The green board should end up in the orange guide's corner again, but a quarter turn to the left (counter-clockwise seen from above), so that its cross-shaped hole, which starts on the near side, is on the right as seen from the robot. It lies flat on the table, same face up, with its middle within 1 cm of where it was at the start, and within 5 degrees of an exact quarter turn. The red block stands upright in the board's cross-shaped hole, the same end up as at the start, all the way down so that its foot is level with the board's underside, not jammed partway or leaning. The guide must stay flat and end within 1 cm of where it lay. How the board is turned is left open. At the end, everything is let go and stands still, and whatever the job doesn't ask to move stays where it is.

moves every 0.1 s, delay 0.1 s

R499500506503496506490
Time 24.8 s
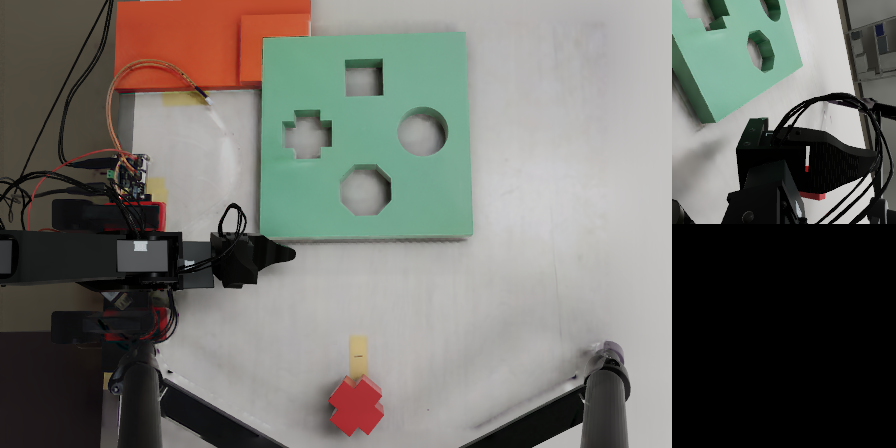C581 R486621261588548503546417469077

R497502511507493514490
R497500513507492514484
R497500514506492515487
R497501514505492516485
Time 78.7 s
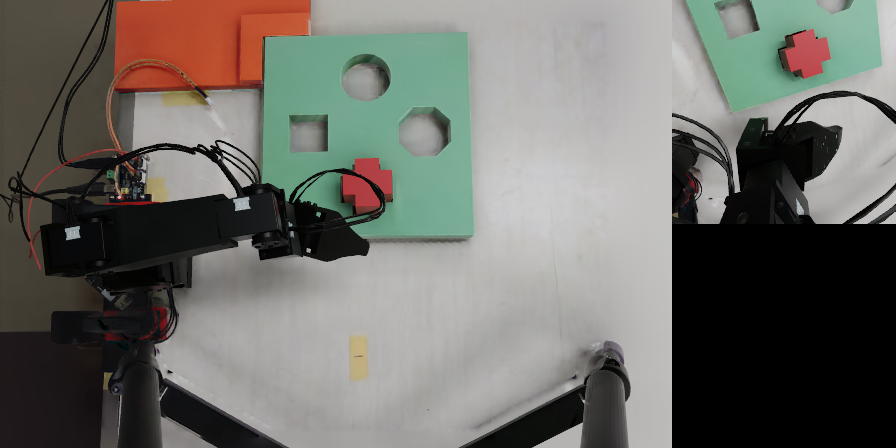C581 R489617265515599503595486471052

hold
hold
hold
hold
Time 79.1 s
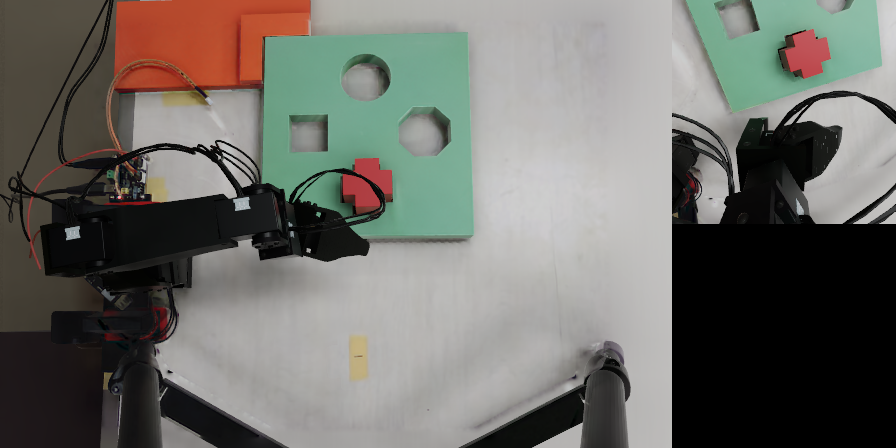C581 R489617265515599503595486471052

done
